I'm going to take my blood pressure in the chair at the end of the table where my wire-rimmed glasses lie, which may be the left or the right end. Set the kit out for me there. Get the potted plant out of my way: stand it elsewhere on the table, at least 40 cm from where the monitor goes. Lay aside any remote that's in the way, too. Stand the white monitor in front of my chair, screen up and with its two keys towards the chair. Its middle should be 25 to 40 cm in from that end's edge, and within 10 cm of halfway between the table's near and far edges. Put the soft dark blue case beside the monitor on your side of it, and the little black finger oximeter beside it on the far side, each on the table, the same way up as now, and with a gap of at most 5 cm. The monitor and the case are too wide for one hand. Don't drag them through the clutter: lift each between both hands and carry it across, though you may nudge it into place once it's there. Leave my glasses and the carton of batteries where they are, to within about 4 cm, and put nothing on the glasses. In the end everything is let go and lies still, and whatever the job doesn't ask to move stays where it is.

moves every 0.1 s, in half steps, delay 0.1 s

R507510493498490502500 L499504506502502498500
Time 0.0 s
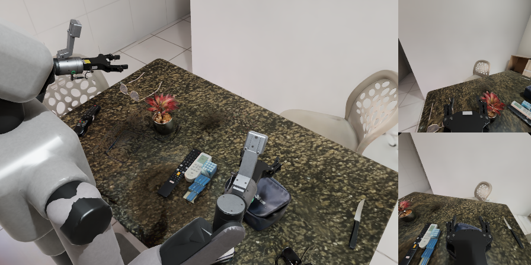C546 R548668394543528586589501455070e460693310 L435663500584525549551499414071e354692405

R514520484495480505500 L500508512501502494500
R525534478489466510500 L492516517502506490500
R526540482486452512500 L489520518504508485500
R527540494482444515495 L474526518506510485500
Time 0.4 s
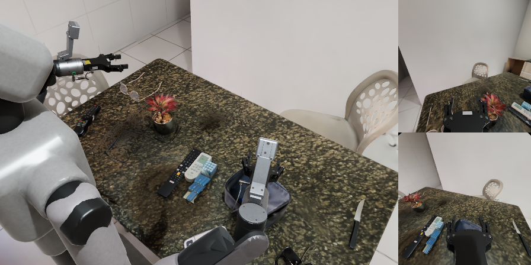C546 R550674391518535592598506479070e474686303 L434665503587517546547498412071e353692404

R520536509480438517495e654396451 L469526511510512484500
R512530537480436517491e662368474 L452530505515514490500
R508534551478436517493 L443532496519516493500
R492526580482446515490 L428534489527518502500
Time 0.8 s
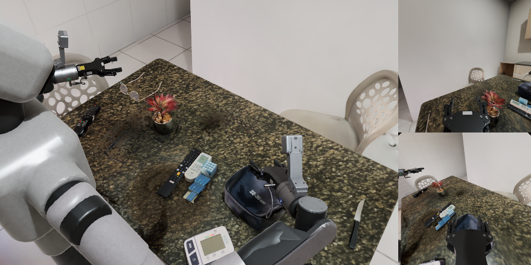C546 R549680399471543585595519523061e501668299 L427669503593503536536505407071e349691402

R485524603484448513493e629312608 L420536481534520509500
R470520622487462510490e595362623 L418532480539518520500e414462509
R466520637488472504493e566400634 L420530478540518526500e404452508
R455518644493490497495e539442599 L427532472542518536500
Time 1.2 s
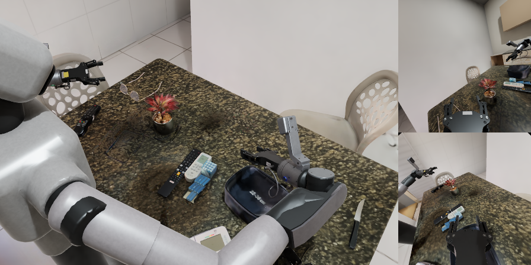C546 R541685416449543575586528543050e515652310 L412674497597505523520535408071e337685403

R435512645501504492500e513482559 L431530474540516539500
R408514613507514491500 L440524475542516540500e424444503
R398520586511524492500 L444522478543516542500e419434502
R383528568511528492500 L452526475540518549500
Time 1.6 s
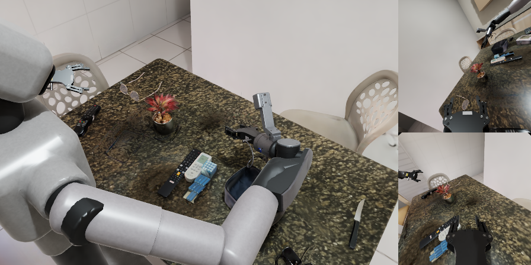C546 R528687443462543582593520532049e517651317 L399680492595527516495564423071e323676403

R375532559511530492500 L458522478537518547500
R365534546513532492500e452578477 L467516483535518543500e450442505
R358534539513534492500e440592491 L474514486533518544500e448436506
R351536528513532494500 L479518483529518542500
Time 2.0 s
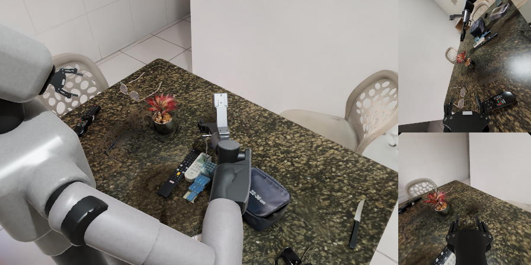C546 R506693454491537592599509506049e508664313 L392684489584553515464574444071e313666404

R350536522513530494500 L484514486526518539500
R350538514511528494500 L490514489521516535500e470450513
R348538510510526497500 L495510493519516532500e468440515
R357536505508522499500e394576534 L497514490514514528500
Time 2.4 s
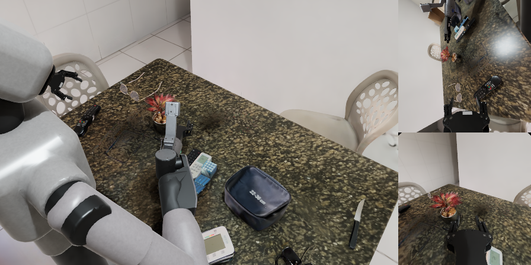C546 R481699457516528595598501483049e493680317 L389687487570570517440570461071e308658406

R365536502506518499500e391564530 L499510494513512522500
R403532498504512501500 L501506496508508515500e483460511
R427524499502506502500 L501504496505504509500e481454509
R469512498 L499506496501502506500
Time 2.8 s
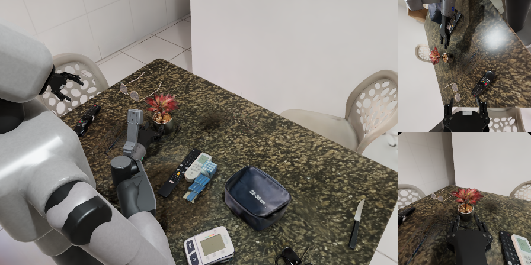C546 R462704458527524594596500473049e479689322 L389688487563576518431565469071e305651408

R484506500
hold
hold
hold
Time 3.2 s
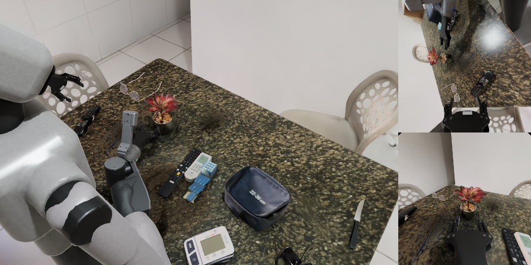C546 R460705458526524593596500473049e476690323 L389689486562576517430564469071e304649409

R508502513
R516504526
R525502547
R529502562
R531502570
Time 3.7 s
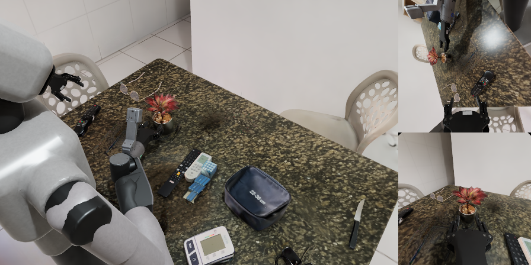C546 R464706466526524593596500473049e476690329 L389689486562576518430564469071e304649409

R527502571
R519500560
R513498549
R509498535
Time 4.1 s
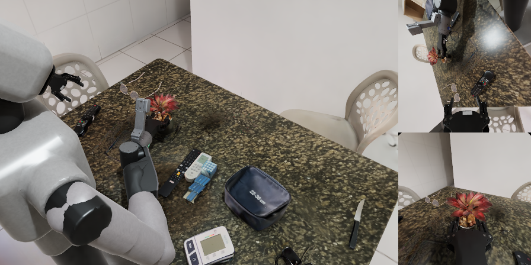C546 R468707477526524593596500473049e476689338 L389689486562576518430564469071e304649409

R508498529
R505498518500500502460
R503498508500500502460
R500498502500498500464
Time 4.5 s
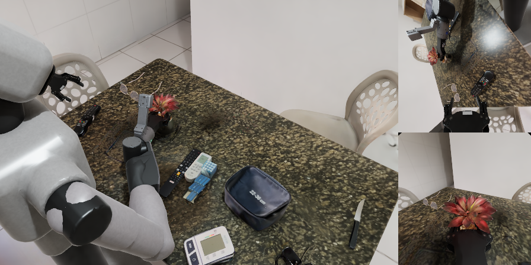C546 R469707481526524593596501473017e475688342 L389689486562576518430564469071e304649409

R500500500500500500483
R502500500500500500488
R500500500500500500488
R498500500500500500488
R500476500
R500454500
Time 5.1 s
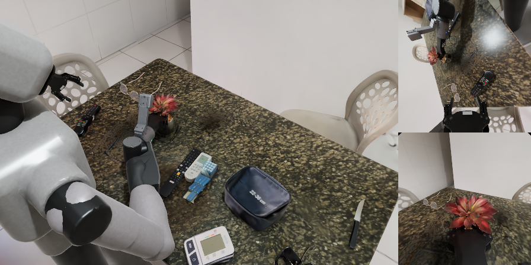C546 R468707481526526593596500473013e475688342 L389689486562576518430564469071e304649409

R500434502
R503430504
R503456504
R502478502
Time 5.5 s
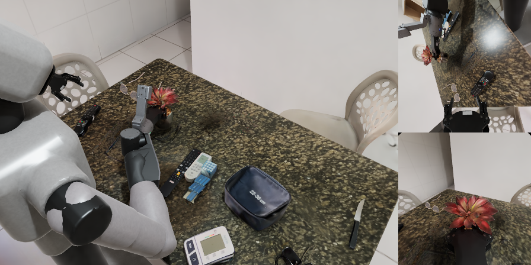C546 R469697481526525593596501473013e476687343 L389689486562576518430564469071e304649409

R502494500
R500494500
R500494500
R500494500
R500494500
R500496500
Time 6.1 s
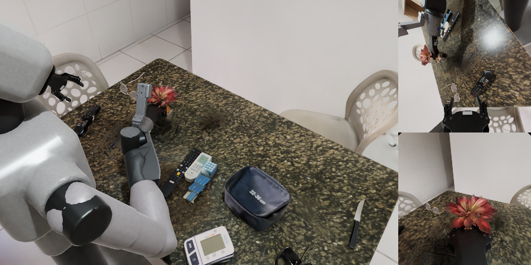C546 R469696481526524593596501473013e477687343 L389689486562576518430564469071e304649409

hold
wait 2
R520500497
R540500494
R581502488
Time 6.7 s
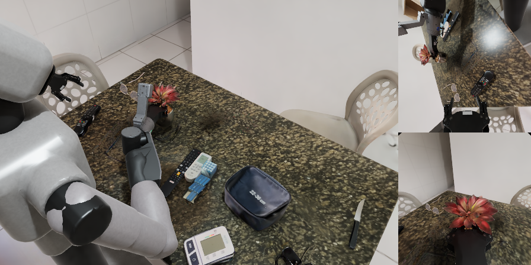C546 R472696480526524593596501473013e479687341 L389689486562576518430564469071e304649409

R607502486500504500490
R631504481500508498490
R631506481500508498490
R634510478500510498490e526490474
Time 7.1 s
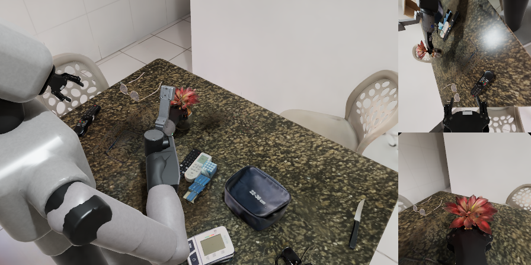C546 R494697477529524593595501470013e486684336 L389689486562576518430564469071e304649409

R635508480500512500490e519492481
R634512478498514500490
R634512478498516500490
R634508478500518500490
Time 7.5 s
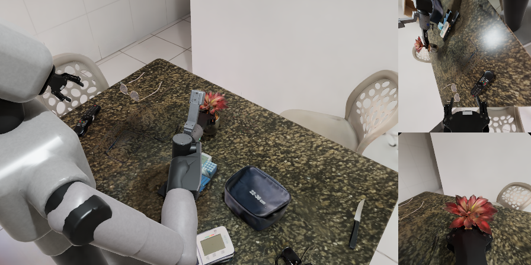C546 R520699473537525590593501462013e491682333 L389689486562576518430564469071e304649409

R632508478500520500490
R632508478500522500490
R633506480500524500490e502494524
R633506480500528500490e497494535
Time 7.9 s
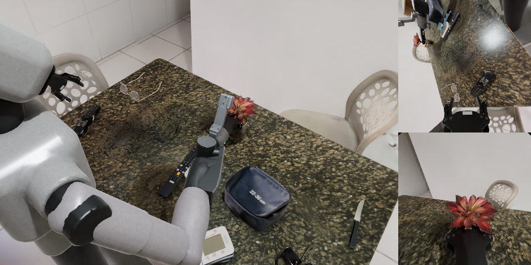C546 R547701468550524583586500449013e494679336 L389689486562576518430564469071e304649409

R629506481500530502490
R627502481500532500490
R627498481500534500490
R597506488502532500490
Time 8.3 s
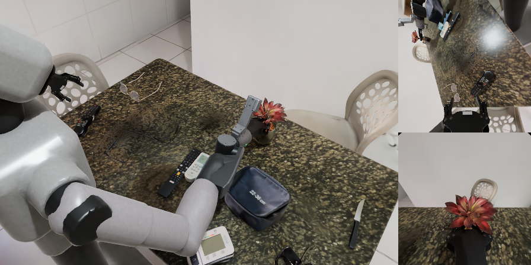C546 R572702464567525570572500431013e494676344 L389689486562576518430564469071e304649409

R572510491502528500490
R530526500500514502490
R510530502
R500522502498500500522
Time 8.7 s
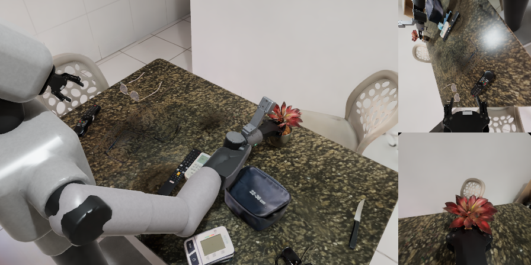C546 R581706463575524561563501422013e493673353 L389689486562576518430564469071e304649409

R498510502498500500522
R498504502500500500518
R498508498
R500508498
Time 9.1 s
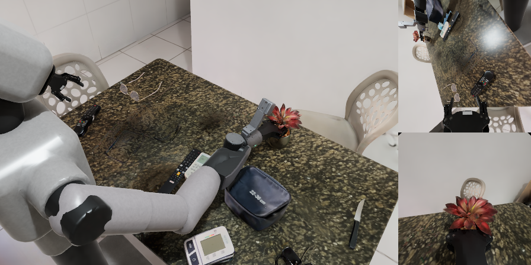C546 R581706463575523561563501422033e493672354 L389689486562576518430564469071e304649409

R500508498
R500508498
R500504500
hold
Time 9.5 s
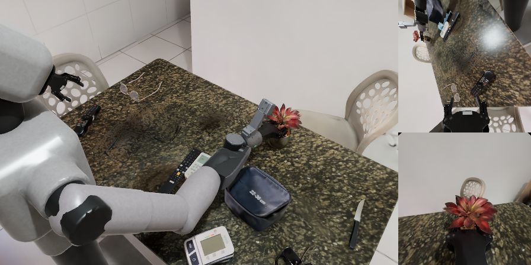C546 R581707463575524561563501422033e493673353 L389689486562576518430564469071e304649409

hold
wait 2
R486498488
R470496476
R451498457
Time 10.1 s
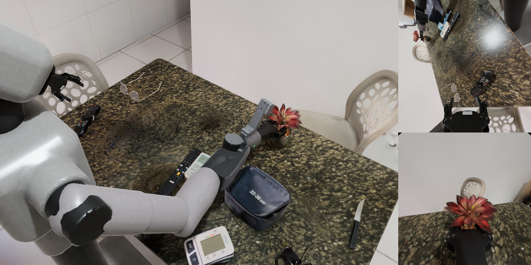C546 R578706461575524561563501422033e493675348 L389689486562576518430564469071e304649409

R437500443
R439498430492486503500
R450498422484472504500
R482482393476458504506
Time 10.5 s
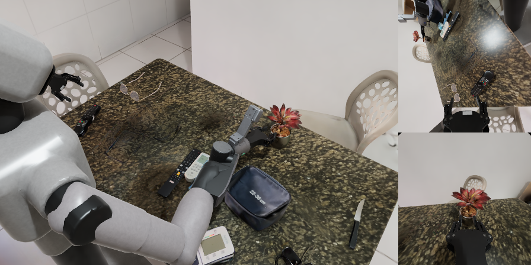C546 R566705450568529567571499429033e494678329 L389689486562576518430564469071e304649409

R498478375471446506506e555444338
R521468357470446504510e556414348
R526472359470448504508
R529476358470448500511
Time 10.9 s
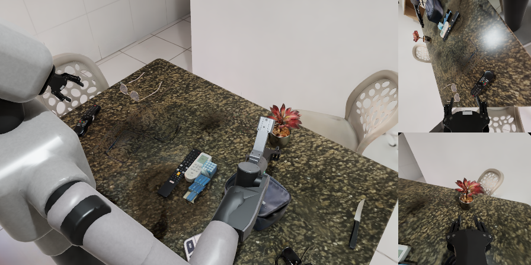C546 R564701426533548581594494465044e504666302 L389689486562576518430564469071e304649409

R532476360472450500508
R534482360474454500510
R532486362476456500507
R528496362478460499500
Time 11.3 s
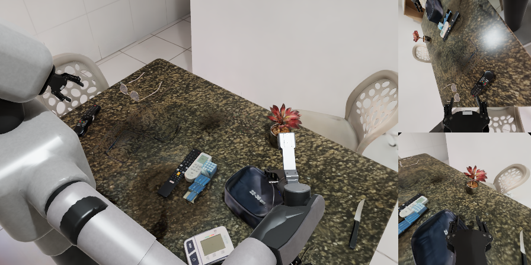C546 R567699398501563578600493505056e510648290 L389689486562576518430564469071e304649409

R526500365482466499500
R521510368484472498500
R517516368486474498500
R511526369488480498500
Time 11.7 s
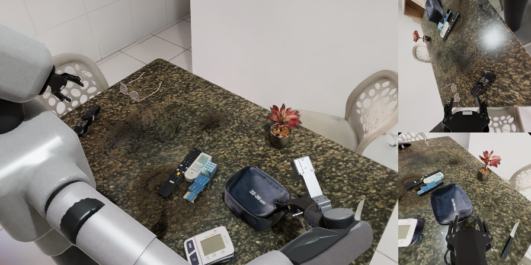C546 R569701372482571568595495530057e511642288 L389689486562576518430564469071e304649409

R511532371491484495500
R506542380491488497500
R506546388492494499500
R507532414494496499500
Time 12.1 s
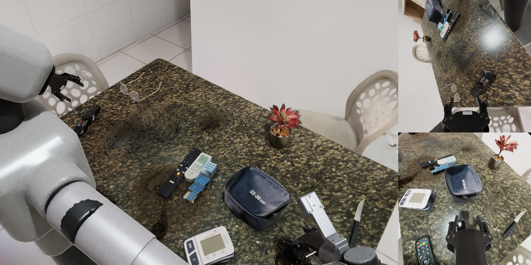C546 R569708349477574563592494540057e511638286 L389689486562576518430564469071e304649409

R507522438
R506508471
R504502489
R504496499
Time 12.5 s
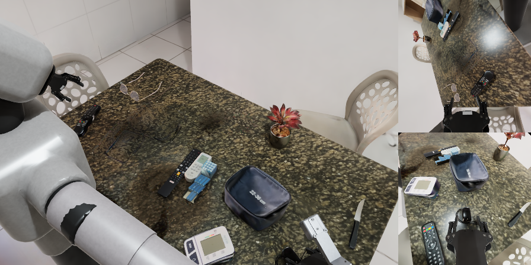C546 R570711341477575562591495540057e512634286 L389689486562576518430564469071e304649409

hold
hold
hold
hold
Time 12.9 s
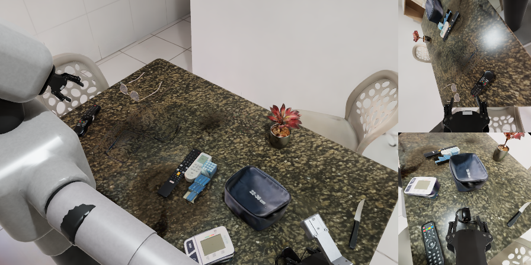C546 R570711341477575562591494540057e513634287 L389689486562576518430564469071e304649409

hold
R499518506
R496536513500502498500
R491558520
R485568520
R489558518
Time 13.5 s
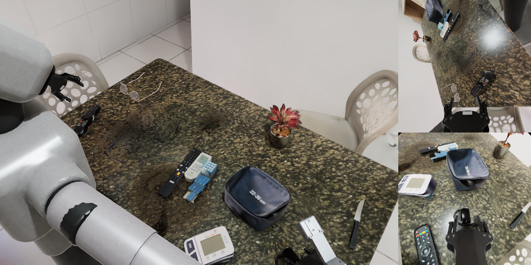C546 R570720345479575562592493539057e513636289 L389689486562576518430564469071e304649409

R492542511
R497522505498502500460
R496510501498502500460
R498502498498500500460
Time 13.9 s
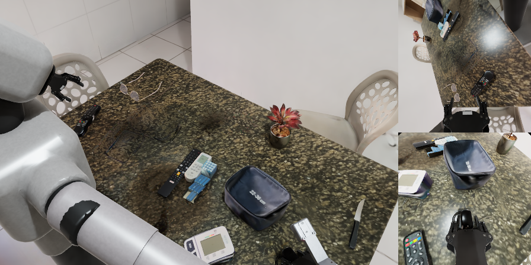C546 R569725347479576562592493539034e514639291 L389689486562576518430564469071e304649409

R498502498498500500466
R498502498500500500466
R498502498500498500467
R498480498
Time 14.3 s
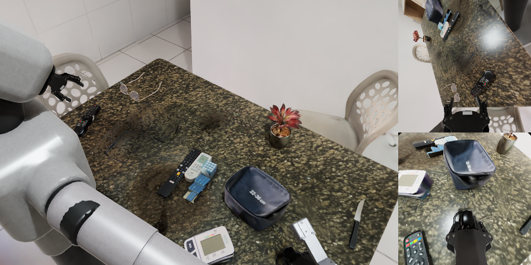C546 R569725346479576562592493539034e513638290 L389689486562576518430564469071e304649409

R500458500
R502440502
R505438503
R503460504
